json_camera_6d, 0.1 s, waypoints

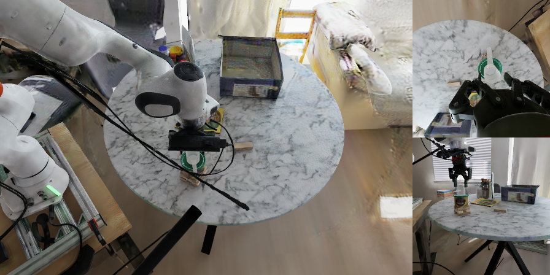R -45 46 942, -1 60 80, -100 -2 0, 68. Camera 942, 0 -60 -80
{"arm": {"position": [-0.045, 0.046, 0.942], "rotation": [-0.015, 0.803, -0.595, -1.000, -0.018, 0.000], "gripper": 0.068}}

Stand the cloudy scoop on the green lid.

{"arm": {"position": [-0.047, 0.029, 0.918], "rotation": [-0.021, 0.803, -0.596, -1.000, -0.023, 0.004], "gripper": 0.068}}
